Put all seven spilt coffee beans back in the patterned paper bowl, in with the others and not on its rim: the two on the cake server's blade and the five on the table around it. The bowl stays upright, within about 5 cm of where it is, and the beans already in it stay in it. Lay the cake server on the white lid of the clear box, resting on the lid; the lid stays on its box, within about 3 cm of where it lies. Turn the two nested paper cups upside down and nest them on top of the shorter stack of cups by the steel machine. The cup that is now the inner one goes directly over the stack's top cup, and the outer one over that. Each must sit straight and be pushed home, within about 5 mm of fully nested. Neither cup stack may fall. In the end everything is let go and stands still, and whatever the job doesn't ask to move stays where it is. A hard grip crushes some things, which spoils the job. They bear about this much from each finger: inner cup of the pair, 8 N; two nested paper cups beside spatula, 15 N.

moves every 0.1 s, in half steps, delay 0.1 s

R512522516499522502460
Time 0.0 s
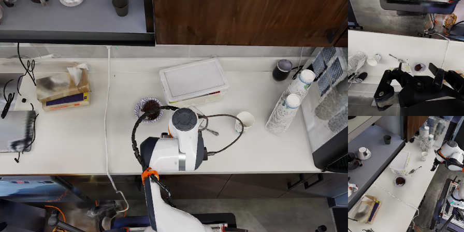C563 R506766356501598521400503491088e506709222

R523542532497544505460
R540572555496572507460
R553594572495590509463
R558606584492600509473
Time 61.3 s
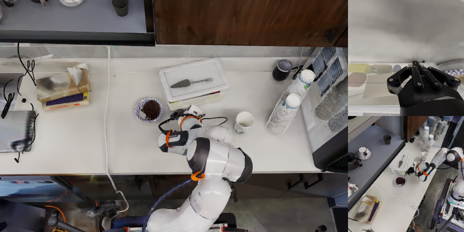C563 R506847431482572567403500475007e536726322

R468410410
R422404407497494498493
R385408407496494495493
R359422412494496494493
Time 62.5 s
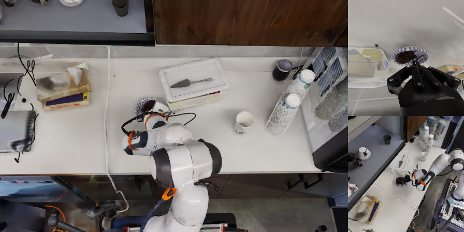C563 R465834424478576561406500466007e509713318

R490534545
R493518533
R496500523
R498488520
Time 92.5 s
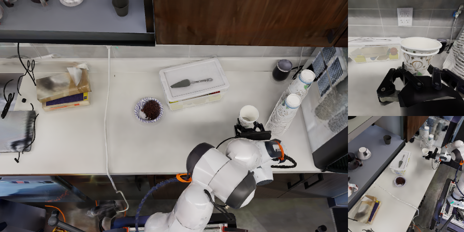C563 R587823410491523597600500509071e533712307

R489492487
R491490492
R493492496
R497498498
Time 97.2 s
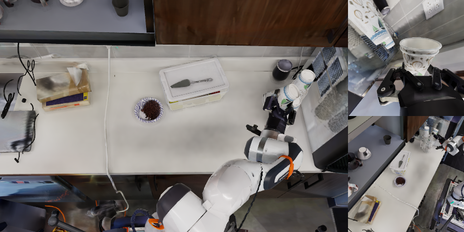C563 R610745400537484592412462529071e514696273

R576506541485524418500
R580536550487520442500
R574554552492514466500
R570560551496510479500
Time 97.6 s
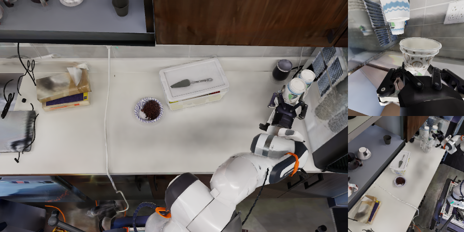C563 R619746405538477590408494538071e520698281

R556548539496506486500
R546534529499506490500
R532516516498506492500
R522502506500506493500
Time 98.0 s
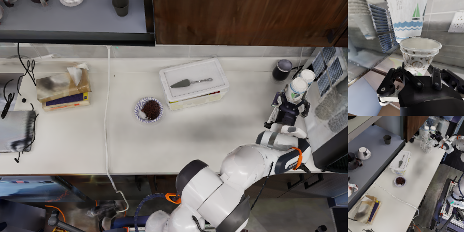C563 R625753411538477590408497538071e525701289

R516496500500506493500
R511494497500506493500
R512496495500506493500
R509498496500506493500
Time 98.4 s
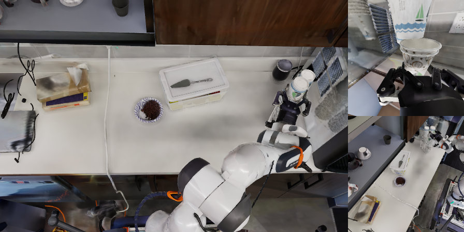C563 R626753411538477590408497539071e526702291

R509498496500506496500
R505500499
hold
hold
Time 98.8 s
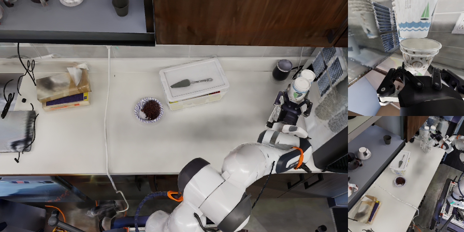C563 R627753411540476589409499541071e526702291

hold
hold
hold
hold
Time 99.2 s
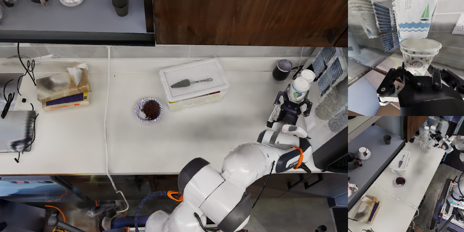C563 R627753411540476588409499541071e527702291

hold
R508502502
R518506505
R526512508
R529518510
R523528508
R515536506
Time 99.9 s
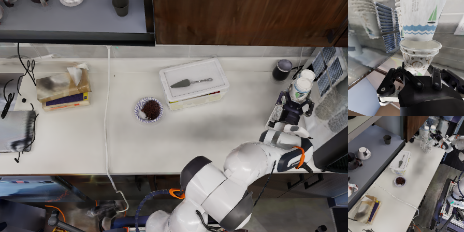C563 R630754412540476588409500542071e528703293

R507544504
R503548502
R503554502
R503558499
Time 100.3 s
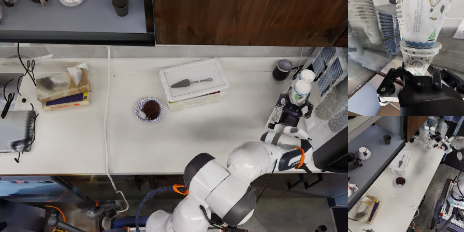C563 R631761412540476588409499541071e531705296

R501562498
R499564497
R498560496
R499554495e504518532
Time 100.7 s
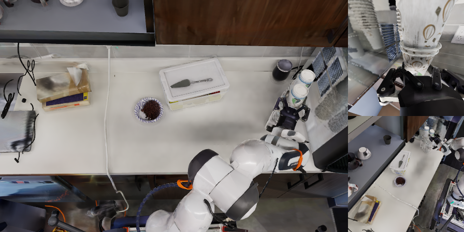C563 R632770413540476588409499541071e534708300

R497544494e501516531
R496536495
R492532498
R492528498
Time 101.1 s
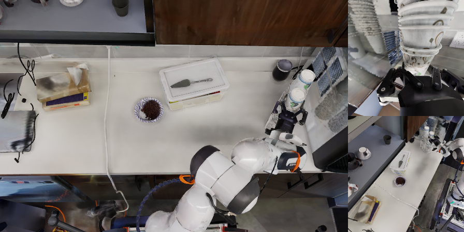C563 R632777413540476588409499541071e536711304

R493528496
R493528496
R493526496
R493522496
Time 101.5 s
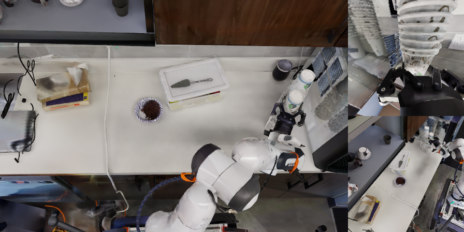C563 R632781413540476588409499541071e537713306

R493514496
R493510496e489502512
R493510496e489500512
R493510496
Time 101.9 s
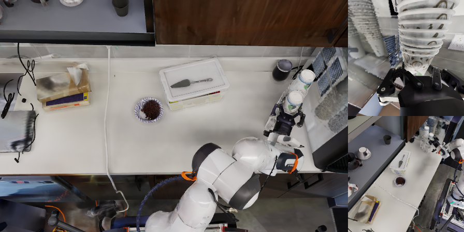C563 R632782413540475588409499541071e537714307

R492510498
R493510496
R493510496
R493510496
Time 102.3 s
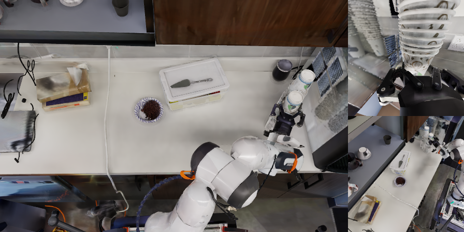C563 R632782413540475588409500541071e536714308

R495510497
R497508498
R497508498
R496508500
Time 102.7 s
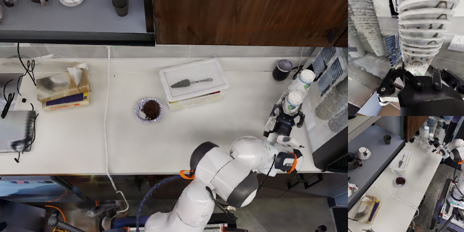C563 R632782412540475588409500541071e536714309

R496508500
R497504501497498501517
R497502501497498501517
R497500498497498501515
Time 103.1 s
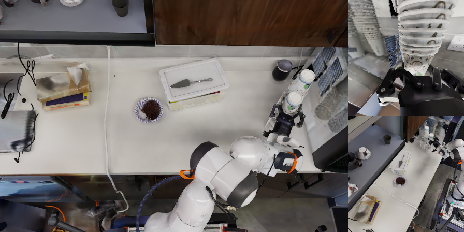C563 R632783412540475588409500541078e536714309

R498490496500498500505
R497482489
R495478485
R489474475
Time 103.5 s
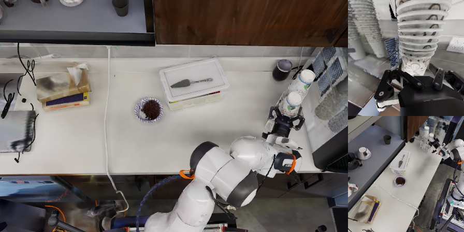C563 R631785411540477588409499541088e536714309

R483468469
R474460453
R466452439e467456449
R459448423e461448436
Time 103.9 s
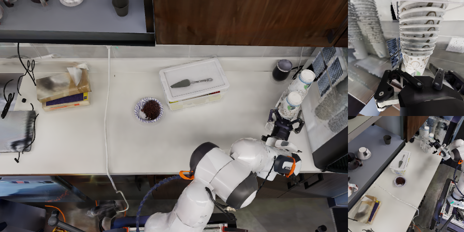C563 R630786407541477588409499542088e535713307

R452444415
R450446418
R451448424
R457452438
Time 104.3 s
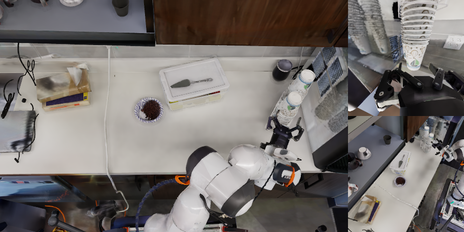C563 R626783397541477589409499542088e532708301

R462456450
R471460470
R479464481501498494500
R484466491501498494500
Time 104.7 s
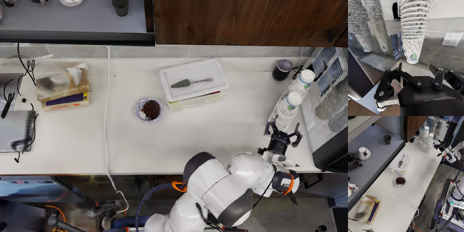C563 R623781390541478588409497541088e529704295

R487470495500498493500
R489470496500498493500
R490472497500498493500
R493474496501498494500
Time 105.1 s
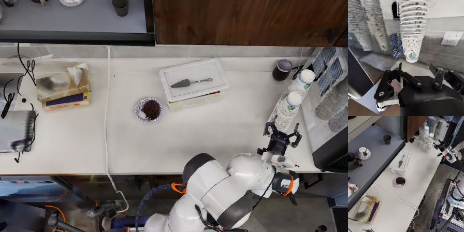C563 R622780390540477589409498541088e529703294

R496482495
R499492495
hold
R503504499
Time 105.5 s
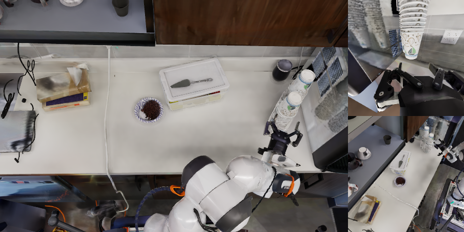C563 R621777389539476589409500540088e528703292

R501504503
R501504505
R501504505
R502504504
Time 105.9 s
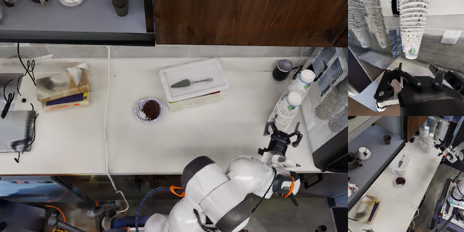C563 R621777389539476589408499540088e528702292

R503504502
R503504502
R503504502
R503502502
R503502502
R503502502
R502502504
R502502504
R502502504
R503500502
hold
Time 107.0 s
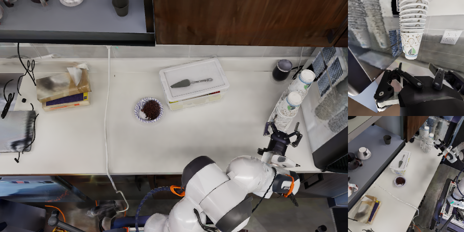C563 R621777389539476589408499540088e528703292

hold
hold
hold
hold
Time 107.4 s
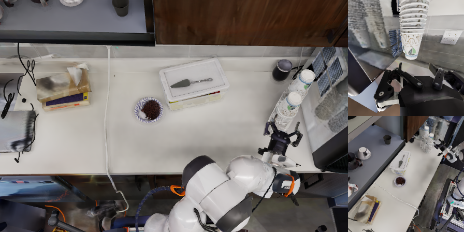C563 R621777390539476589408500540088e528703292

hold
hold
hold
hold
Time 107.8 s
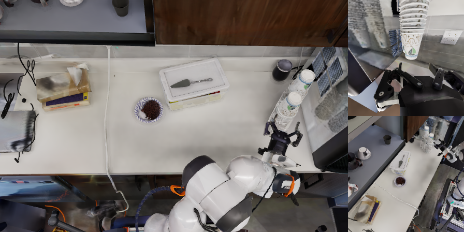C563 R621777390539476589408500540088e528703292

hold
hold
hold
hold
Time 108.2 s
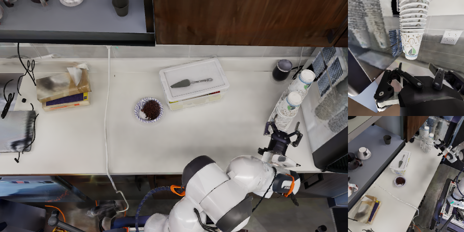C563 R621777390539476589408500540088e528703292

hold
hold
hold
hold
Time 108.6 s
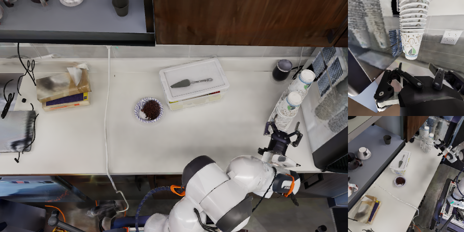C563 R621777390539476589408500540088e528703292

done
